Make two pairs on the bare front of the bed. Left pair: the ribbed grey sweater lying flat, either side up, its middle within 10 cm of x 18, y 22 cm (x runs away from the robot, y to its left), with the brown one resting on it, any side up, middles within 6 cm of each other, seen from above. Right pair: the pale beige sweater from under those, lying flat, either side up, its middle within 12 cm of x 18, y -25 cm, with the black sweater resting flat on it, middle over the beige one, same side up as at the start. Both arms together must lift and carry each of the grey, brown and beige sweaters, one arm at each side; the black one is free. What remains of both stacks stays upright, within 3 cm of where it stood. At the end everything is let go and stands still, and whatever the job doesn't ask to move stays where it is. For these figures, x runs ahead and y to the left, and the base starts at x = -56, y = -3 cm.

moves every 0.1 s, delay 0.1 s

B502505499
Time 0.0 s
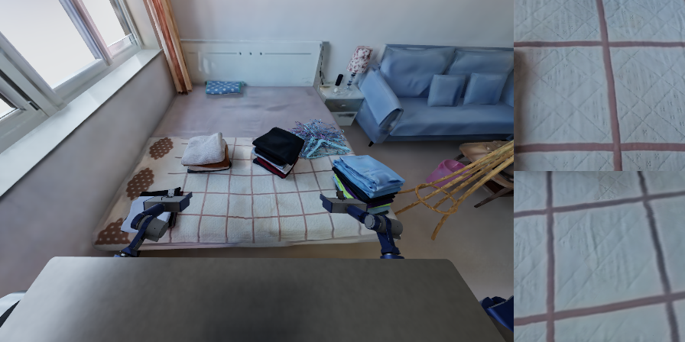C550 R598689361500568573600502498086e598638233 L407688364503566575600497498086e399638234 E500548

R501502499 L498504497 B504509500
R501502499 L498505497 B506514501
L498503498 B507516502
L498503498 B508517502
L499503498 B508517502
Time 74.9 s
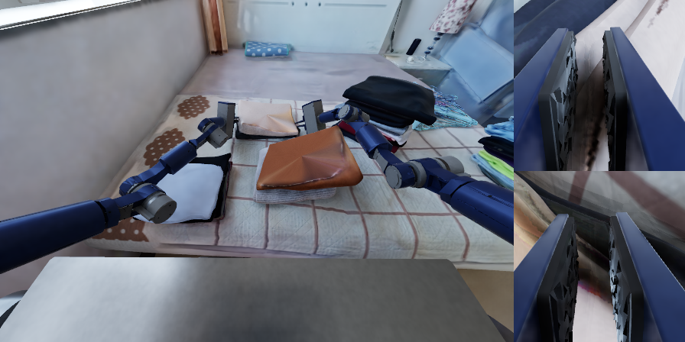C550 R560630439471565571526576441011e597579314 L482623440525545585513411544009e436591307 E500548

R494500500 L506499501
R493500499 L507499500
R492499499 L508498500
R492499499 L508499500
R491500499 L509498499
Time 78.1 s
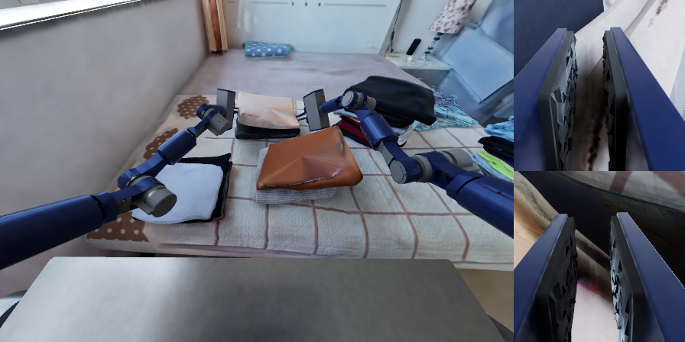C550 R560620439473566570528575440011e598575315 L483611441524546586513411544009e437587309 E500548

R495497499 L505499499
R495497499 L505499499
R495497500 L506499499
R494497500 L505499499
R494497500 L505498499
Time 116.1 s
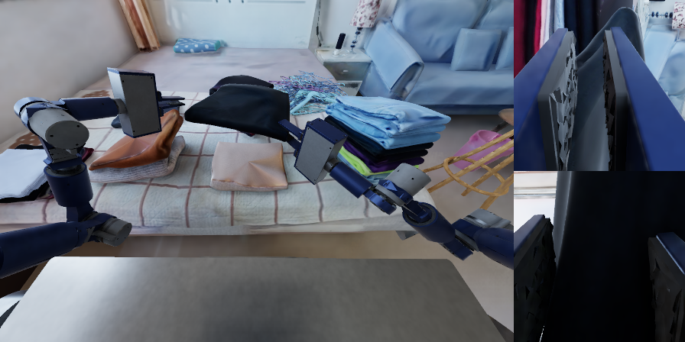C549 R519575358442499581500600501027e629606285 L439569384545534583516406530009e393608295 E500548

R504501487500498500490 L500501500
R504502487500497501490
R504502487 L501501500
R504502487500498500490
R504501488500497500490e514492496
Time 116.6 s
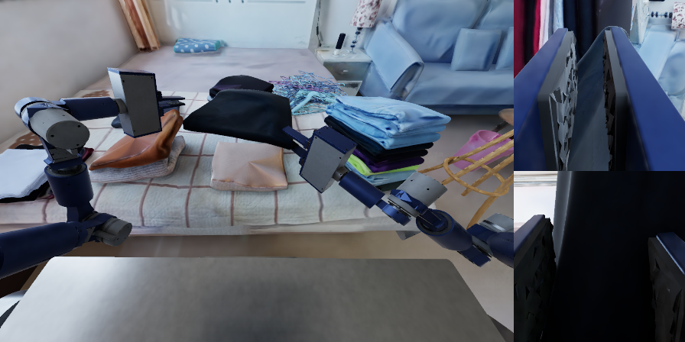C549 R521575350438499579499600501027e635605281 L440569384545534583516406530009e393608295 E500548

R503506491 L504504500499500501500
R502511493 L507508500498500501500
R502513493500499500490 L507510500497500501500
R502512494 L507509500497501502500
R502513494500499500490 L508509500497501502500
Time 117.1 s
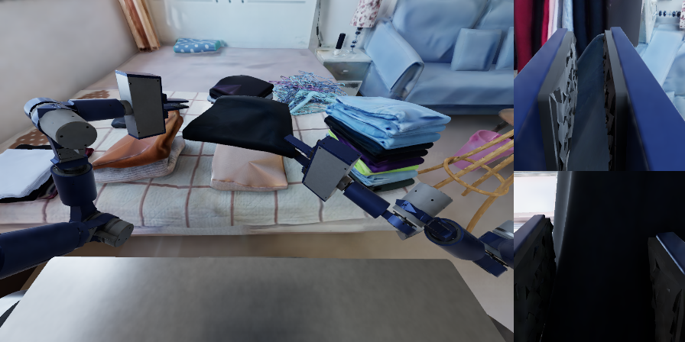C549 R523580346436499577499600501027e640605276 L442572384544537582518407532009e394608296 E500548

R502513494500498500490e508500489 L507510500497500501500
R501508496e506498495 L504506500
R501508499 L505506500498500501500
R500512501 L508510499497500502500
R500514501 L509511499497501502500
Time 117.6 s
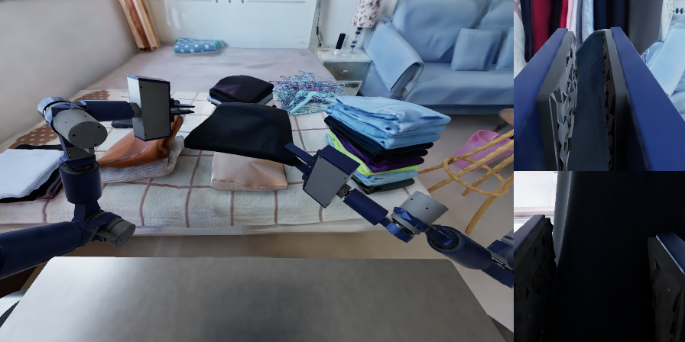C549 R523585344435499576499600501027e642606271 L446576384544542579520409537009e396608296 E500548

R500515500 L509511500497501502500
R500514500 L508511500497500502500
R500514500 L508511499497500501500
R500514500 L509511499497501501500
R500514500 L509511500497501502500
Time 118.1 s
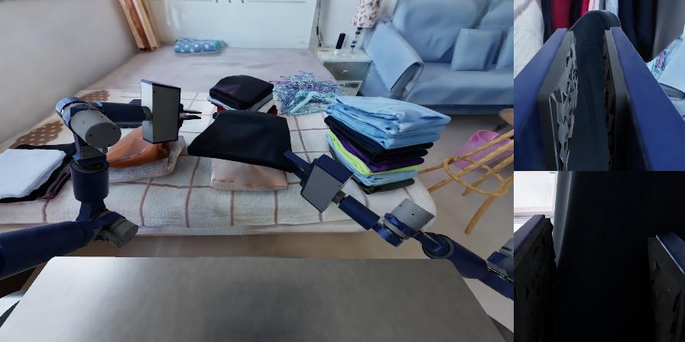C549 R523594344435499576499600501027e642610265 L451582384543548576524412542009e398608297 E500548

R500509500 L506508500
R500509500 L506507500498500501500
R500513501 L507510500497500501500
R500515501 L508511499497500502500
R500514500 L509511499497500502500
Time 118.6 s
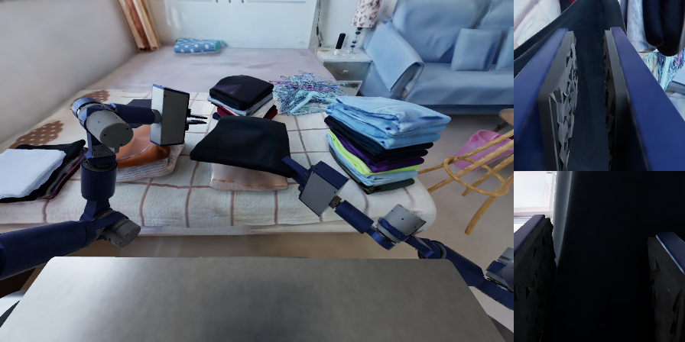C549 R523600344435499576500600501027e641612261 L455588384542553573526415546009e401608298 E500548

R500514500 L509511500497501501500
R500514500 L508511500497501501500
R500514500 L508511499497500502500
R500514500 L509511499497500502500
R500509500 L506507500
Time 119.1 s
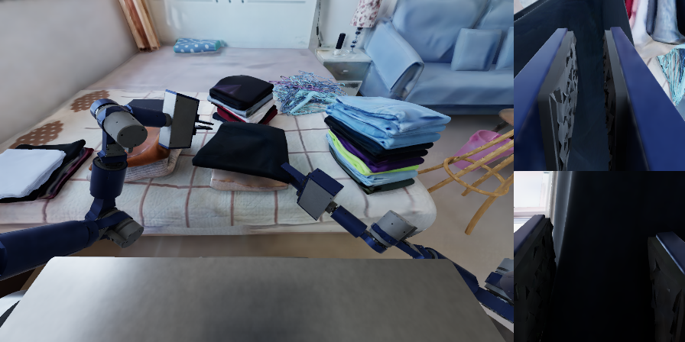C549 R523607344435499576500600501027e640616255 L459594383541559570529419551009e403608298 E500548

R500508500 L506507500
R500510499 L508510500499500501500
R500511499 L509512499
R499511499 L509511499499500501500
R500511499 L508511500
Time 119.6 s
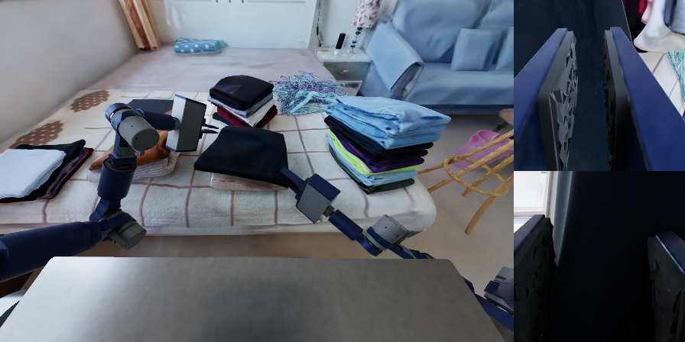C549 R523612344435499576500600501027e639617252 L463597383540560569530420552009e405608298 E500548

R500508499498500499504 L508510500
R500505500497500497500 L507511500
R500503501497500497490 L506510500
R500503500497500498514 L505509499
R500503500498500498513e501498504 L505508499
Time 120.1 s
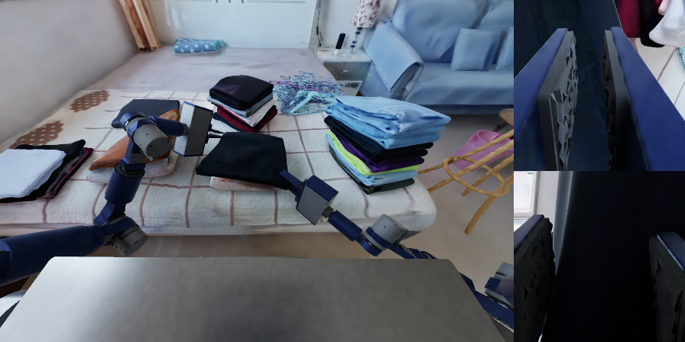C549 R523615344435504576503600497036e639616254 L467603383540561569531420552009e407611295 E500548

R500504500498500498500 L505508500
R500503500 L504507500
R500503501498500499519 L503506500
R501503500498500498519 L503506500
R501502500499500498505 L503505499
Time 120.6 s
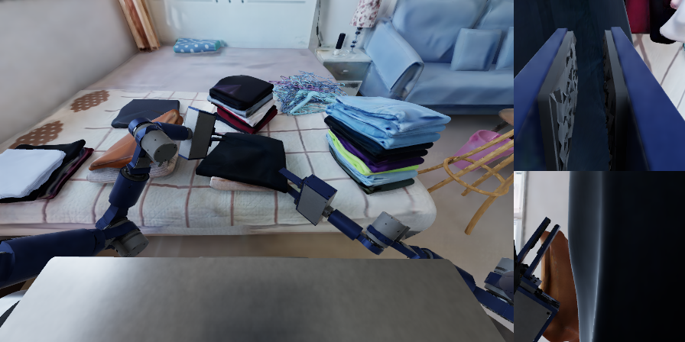C549 R523616343435508575505600494059e640615257 L468606384540561569531421552009e408613294 E500548

R500503500498500499500 L503505499
R500503500 L503505500
R500502500499500499500 L503504500
L502503500
R500502501499501499520 L502503500
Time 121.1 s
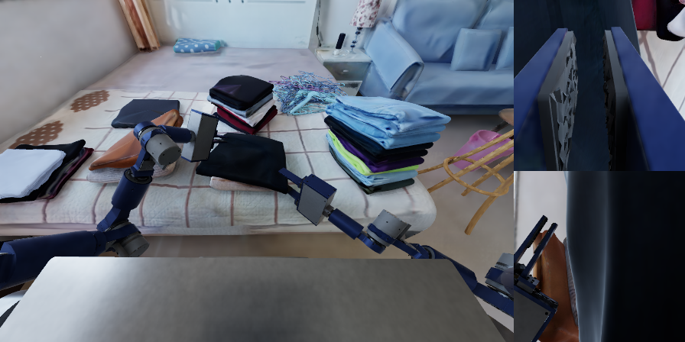C549 R523617343435511575507599492059e641614259 L470608383540561569531421552009e408614293 E500548

R500503500499501498520 L502504500
R501503500499500499505 L502504500
R500502500498500499500 L503504500
R500502500 L503505499
R500502500499500499500 L502504499
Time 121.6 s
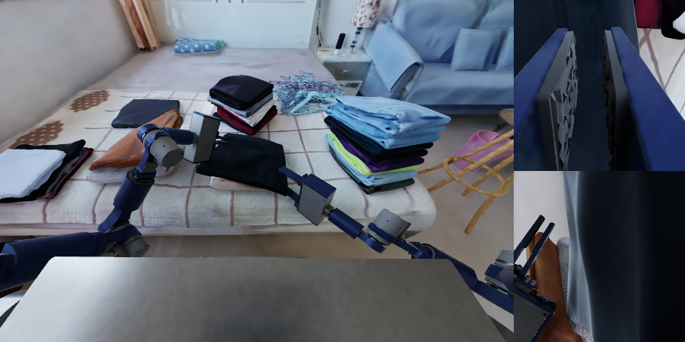C549 R523618343435514575509599490079e641613260 L471610383540561569531421552009e409614292 E500548

R500503500499500498500 L502504500
R500502500 L502504500
L501503500
hold
hold
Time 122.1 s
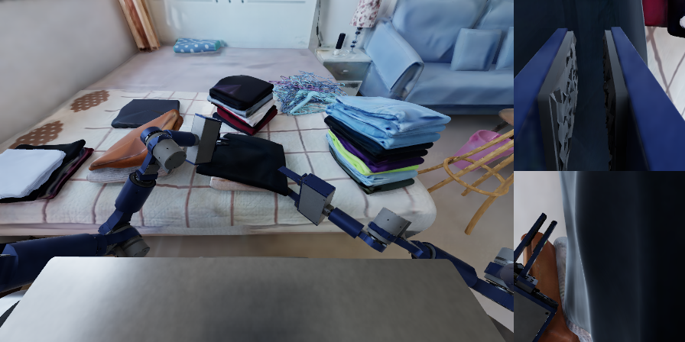C549 R523618343435515575510599489079e641612261 L472611383540561569531421552009e409615291 E500548

hold
L501502500
L501504500
L500505500
L500505500
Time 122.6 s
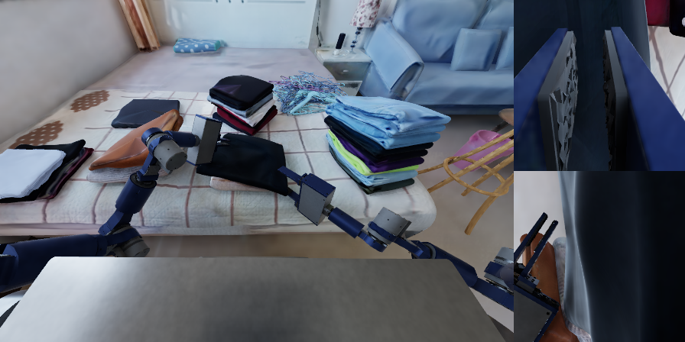C549 R523618344436515575510599489079e641612261 L472612384540561569531420552009e409616291 E500548

L500503500
L499503500
L500504500
L500505500
L500505499
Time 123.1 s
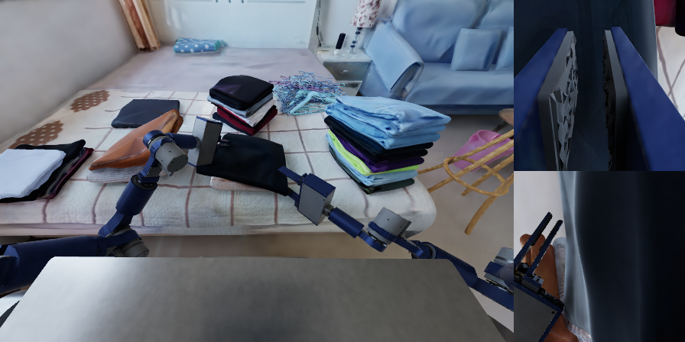C549 R523618344436515575510599489079e641612261 L472614384540560569530420552009e409616290 E500548

L500504499
L500504500
L500505500
L500506500
L500500500
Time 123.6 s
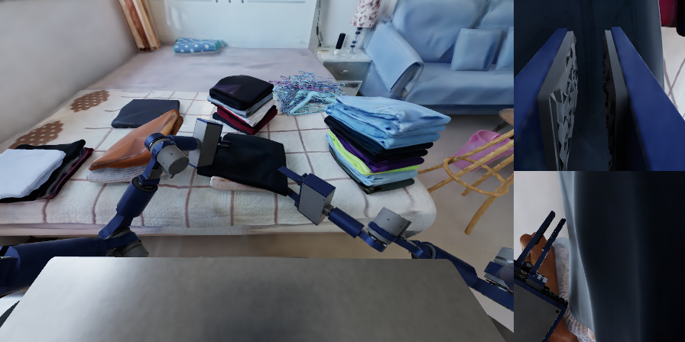C549 R523618344436515575510599489079e641612261 L472615384540559570530420551009e409617289 E500548

L500500500
L500502500
hold
R504500497 L500503500
R508500494 L500504500
R510501492 L500503499
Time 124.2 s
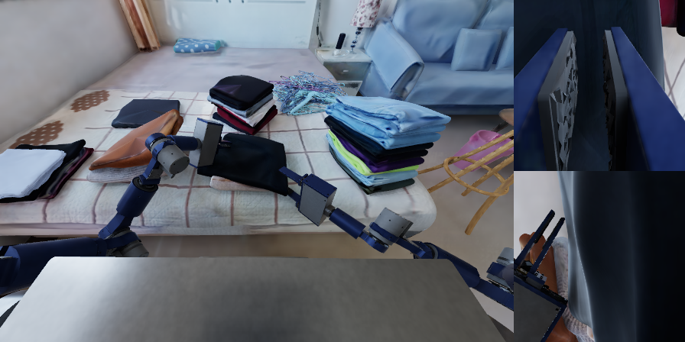C549 R525618342436515575511599489080e643611260 L473615384540559570530420551009e409617289 E500548

R511501492 L499502499
R511500492 L499502500
R511500492 L500502500
R511500491 L499502499
R511501491 L499502499
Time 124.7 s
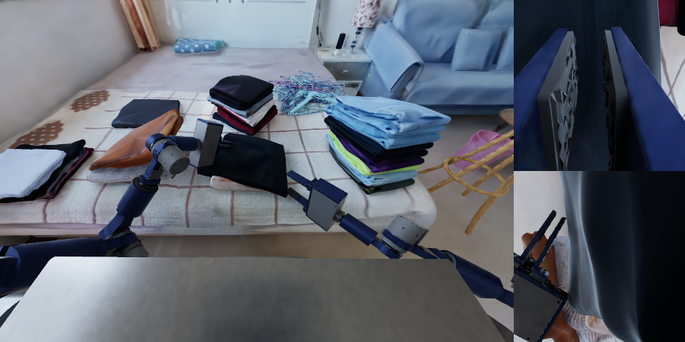C549 R530618338436515575510599489080e648608255 L473615384540559570530420551009e409617289 E500548

R511501492
R511501492
R506501495
R506500495
R510499492
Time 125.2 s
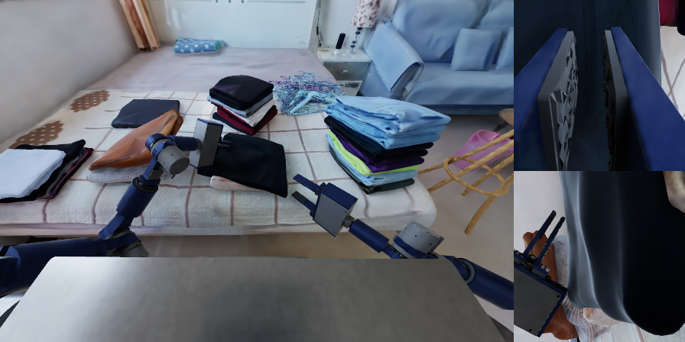C549 R535618334436515575510599489080e654603252 L473615384540559570530420551009e409616290 E500548

R510480492 L496480500
R508460494 L492458500
R505452497 L488449501501500500540
R503451498 L485446501501500500540
R501472500 L491469500500500500540
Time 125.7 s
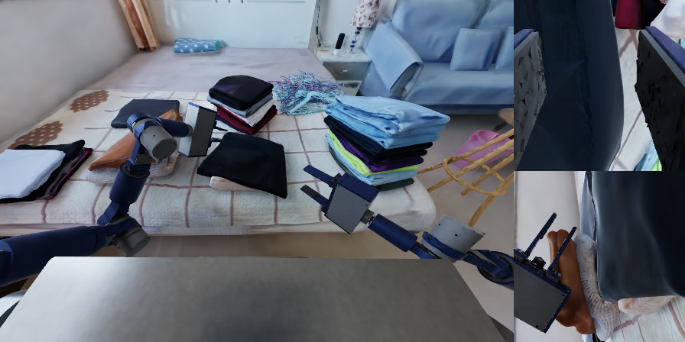C549 R539601331436515575509599488080e659593256 L468600383539561569531421553041e409610296 E500548

R501489502 L499491501501500500527
L500501500500500500508
hold
hold
hold
